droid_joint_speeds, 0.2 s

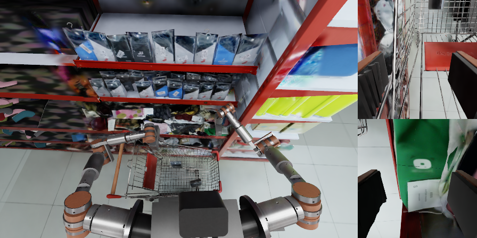R joints -45 75 61 -70 23 105 -54, 546 -264 394, 8 -15 -99, 99 -8 9, 50. L joints -135 -71 159 -103 -48 96 10, 434 192 449, 3 -4 -100, -100 7 -3, 49. Camera 25 55 1538, 48 -2 -88, -4 -100 0

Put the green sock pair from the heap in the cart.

[0.00, 0.00, 0.00, 0.00, 0.00, 0.00, 0.00, 0.30, -0.68, 0.88, 0.00, -0.82, -0.79, -0.06, -0.39, 0.31]
